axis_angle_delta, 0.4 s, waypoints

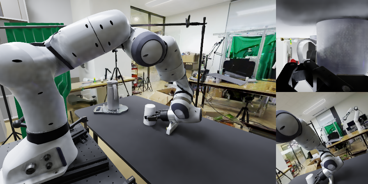R 566 97 54, -19 94 -30, -98 -19 0, 79. Camera -21 -492 456, 62 74 -27, 77 -64 0

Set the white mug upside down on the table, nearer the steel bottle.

position: 0.0 -0.1 -0.4; rotation: -0.99 -0.09 -0.05 0.4; gripper: 8.4
